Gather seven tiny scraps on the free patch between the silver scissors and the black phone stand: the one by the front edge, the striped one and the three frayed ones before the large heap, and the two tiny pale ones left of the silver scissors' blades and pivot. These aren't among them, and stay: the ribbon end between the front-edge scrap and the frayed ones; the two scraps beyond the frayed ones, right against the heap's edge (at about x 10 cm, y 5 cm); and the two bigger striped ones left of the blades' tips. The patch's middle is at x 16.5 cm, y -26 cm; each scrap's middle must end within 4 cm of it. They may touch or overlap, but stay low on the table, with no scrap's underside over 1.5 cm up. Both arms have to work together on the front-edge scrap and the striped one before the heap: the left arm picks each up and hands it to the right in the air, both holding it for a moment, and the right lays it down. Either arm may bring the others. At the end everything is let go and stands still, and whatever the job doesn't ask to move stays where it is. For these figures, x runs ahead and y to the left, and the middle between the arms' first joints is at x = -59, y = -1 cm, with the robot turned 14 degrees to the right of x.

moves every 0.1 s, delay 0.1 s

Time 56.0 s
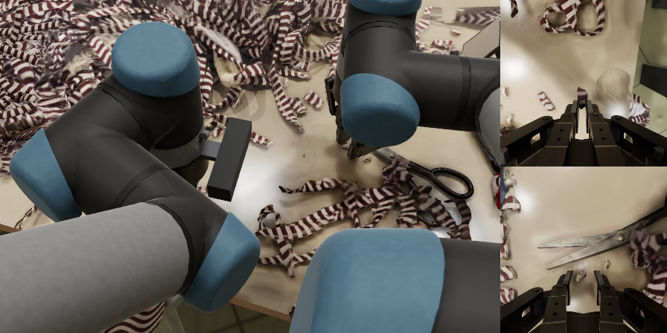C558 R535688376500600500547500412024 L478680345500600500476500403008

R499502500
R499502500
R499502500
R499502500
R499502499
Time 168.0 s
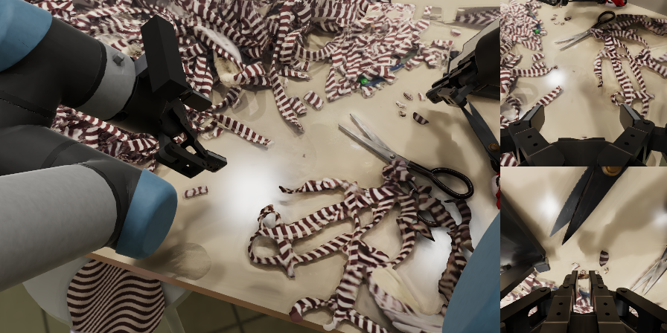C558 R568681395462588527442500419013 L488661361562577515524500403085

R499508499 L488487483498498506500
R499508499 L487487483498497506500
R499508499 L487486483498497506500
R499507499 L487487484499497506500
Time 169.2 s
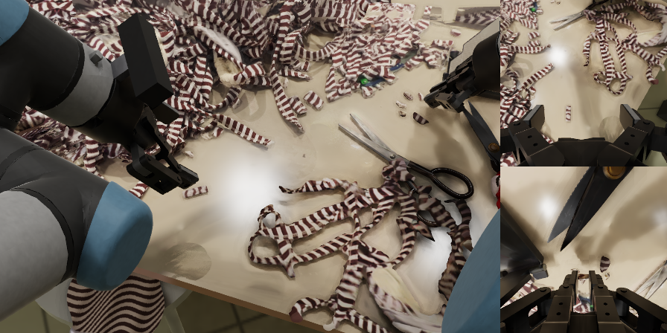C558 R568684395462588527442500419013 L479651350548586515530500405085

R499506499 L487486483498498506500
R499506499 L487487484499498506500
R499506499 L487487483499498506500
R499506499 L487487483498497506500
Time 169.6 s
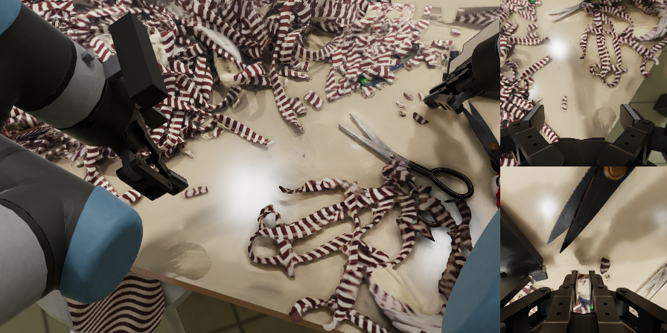C558 R568685395462588527442500419013 L476648346544589514532500405085

R499506499 L487487483498497506500
R499505500 L487487483498497506500
R499504500 L488487484498497506500
R499502500 L488487484498497506500
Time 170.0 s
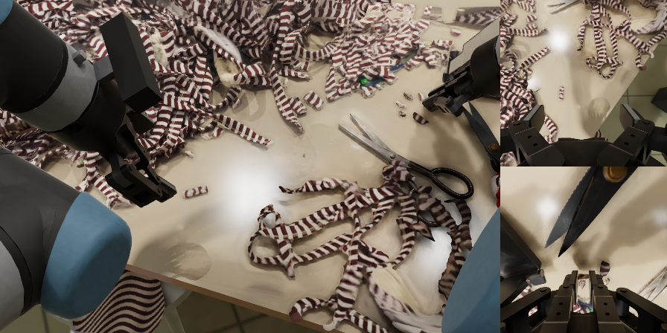C558 R568686395462588527442500419013 L473645342539591514534500406085

L488487484498497506500
R499501500 L488486484498497506500
L487485483498497506500
L488485484498497505500
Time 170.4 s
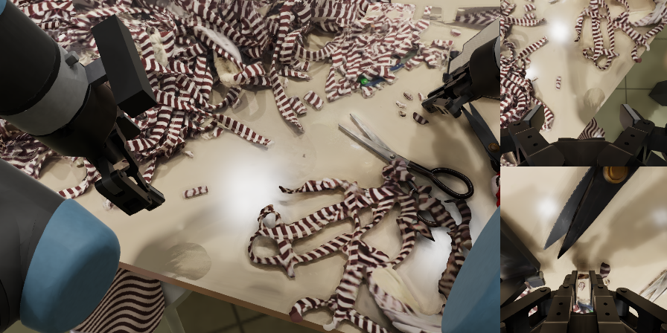C558 R567687395462588527442499419013 L470642338534593513537500407085

R500500500500501500514 L488485484498498505500
R500500500500501500511 L488485485498498505500
R500500500500501500511 L488485485498497505500
R500499500500500500511 L488485484498497506500
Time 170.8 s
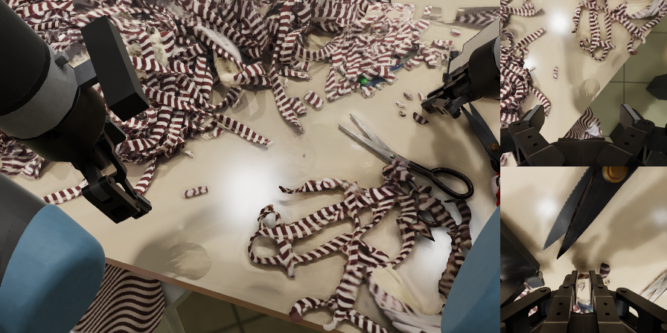C558 R567687395462588527441499419015 L468639333529595511539499408085

R500499500500500500507 L488485485499497506500
L488485485498497506500
L488485485498497505500
L488485484498497505500
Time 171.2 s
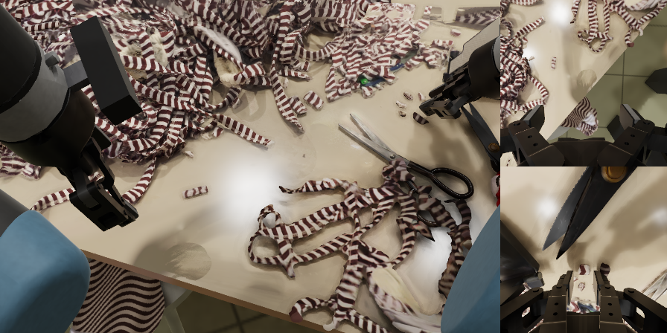C558 R567687395462588527441499419024 L465636330524597510541500409085

L488484484498497505500
L489485485498498505500
L488485485498498506500
L488485485498497506500
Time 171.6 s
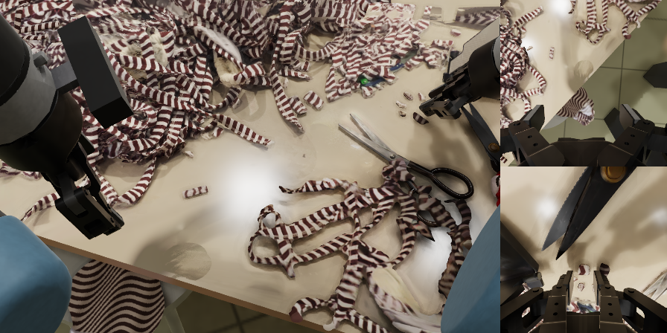C558 R567687395462588527441499419024 L462633326519598509543499410085

L488485484498497506500
L488484484498497506500
L488485485498497505500
R501496501 L488485485498497505500
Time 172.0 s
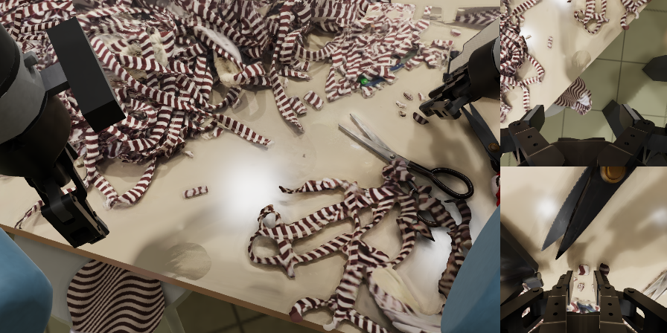C558 R567687395462588527441499419024 L459630322514599507545500411085

R501494501 L488485484498497505500
R501492501 L488485484498497505500
R501490501 L488485484498497505500
R501490500 L489485485498498505500
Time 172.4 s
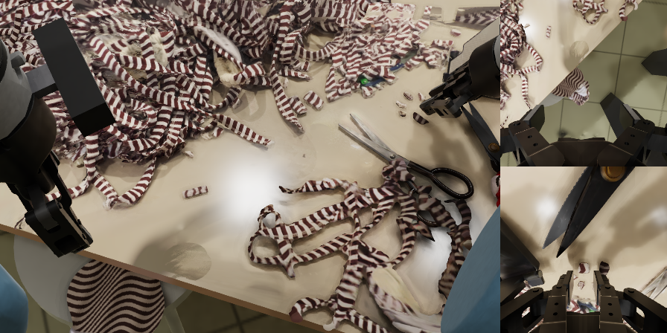C558 R567686395462588527441499419024 L456627318510599505547500412085

R500492500 L491488489498498504500
R500490500 L493490491498499503500
R501488500 L494491492499499503500
R501486501 L495492493
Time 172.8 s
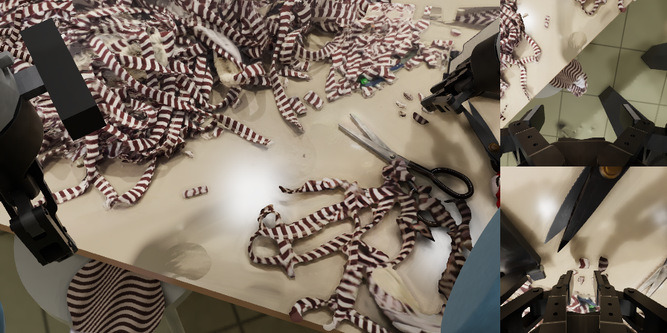C558 R567684395462588527441499419024 L454624315506600503548500412085

R501486501 L495493493499499502500
R501486501 L496493494
R501487501 L496494495499499502500
R501488500 L496494495
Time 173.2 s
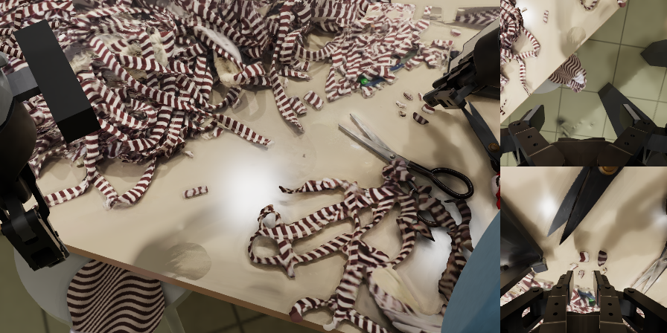C558 R567681395462588527441499419024 L452623313504600502549500413085

R500489500 L497494496
R500489500 L497495496500499501500
R501490500 L498495497
R501491501 L498495497500499501500
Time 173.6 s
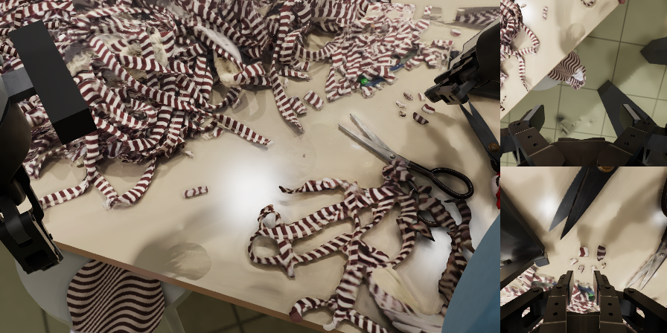C558 R567679395462588527441499419024 L452622312503600501549500413085

R501492501 L498496497
R501493501 L498496497
R501494501 L498496498500499501500
R501494500 L499496498
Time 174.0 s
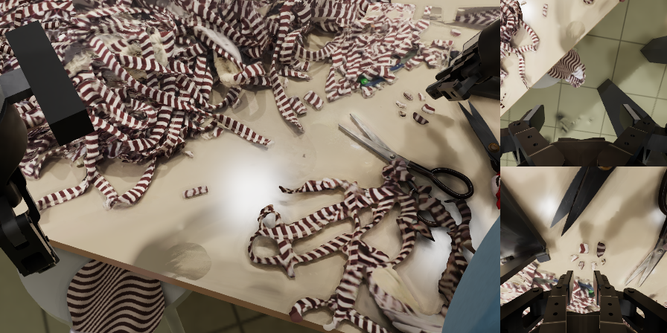C558 R567677395462588527441499419024 L451621311502600501550500413085

R500494500 L499496498
R500495500 L499497498
R501495500 L499497498
R501495501 L499497499499499500500
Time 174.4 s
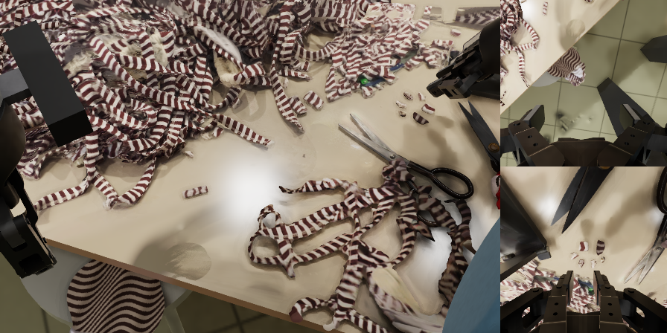C558 R567676395462588527441499419024 L451621310501600501550500414085

R501495501 L499497499
R501495501 L499497499
R501495501 L499497499
R501495500 L499497499500500501500
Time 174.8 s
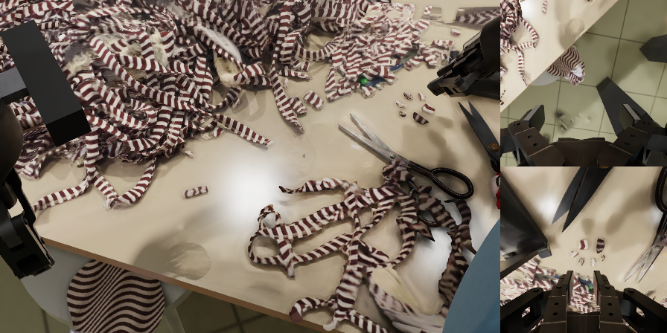C558 R567675395462588527441499419024 L450620310501600500551500414085

R500495500 L499497499
R500496500 L499498499
R500497500 L499498499
R501498500
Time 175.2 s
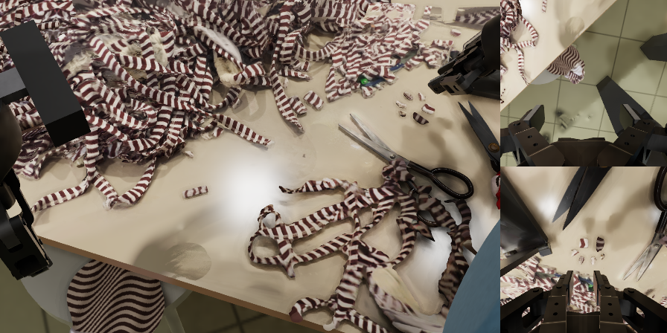C558 R567674395462588527441499419024 L450620310500600500551500414085

hold
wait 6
R489501501499500499500
R459504501494500497500
R416507499488500494500
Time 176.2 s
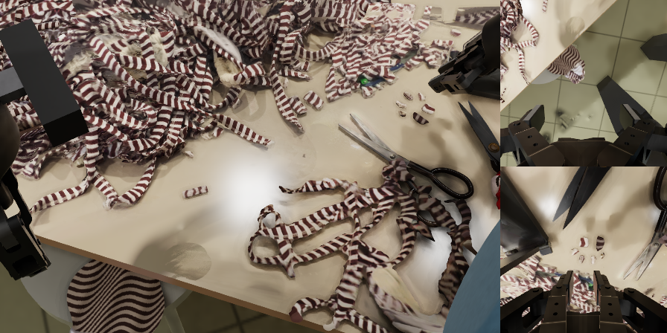C558 R567673395462588527441499419024 L450619309500600500551500414085

R368509492482501489500
R383507492484501490500
R356507482482501485500
R391504484487501488500
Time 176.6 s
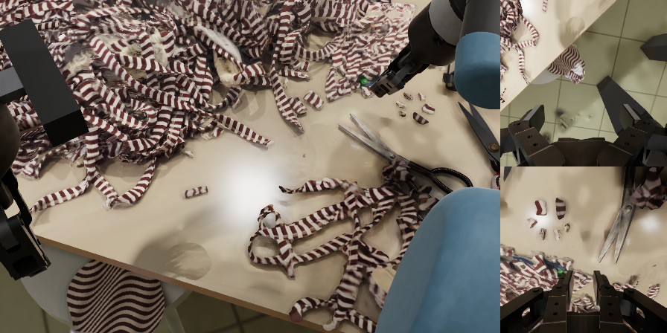C558 R543675394468593516441494420024 L450619309500600500551500414085

R368503473486501484500
R399502477490501487500
R378500466490501483500
R370498457492501481500
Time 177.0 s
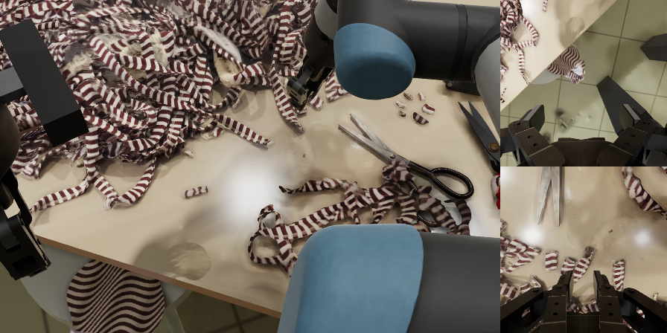C558 R515676388480598506439492421024 L450619309500600500551500414085

R395498464494501484500
R400496461496501484500
R422496467498501487500
R445497476499501491500
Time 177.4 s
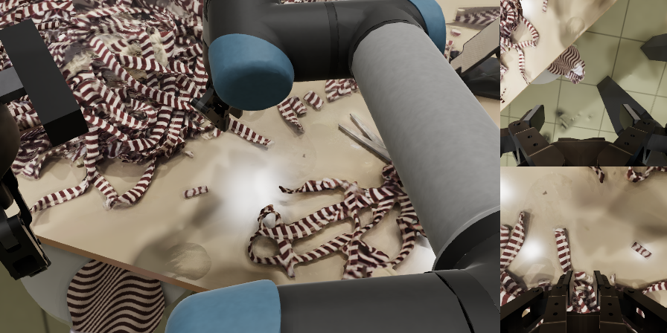C558 R488676378494600501438496422024 L450619309500600500551500414085

R465498484499500494500
R480499491
R490499495
R495500498
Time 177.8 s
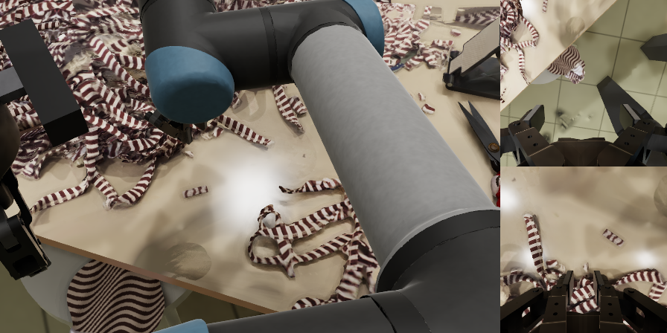C558 R478675374500600500437500422024 L450619309500600500551500414085

R497501499
R498501499
hold
hold
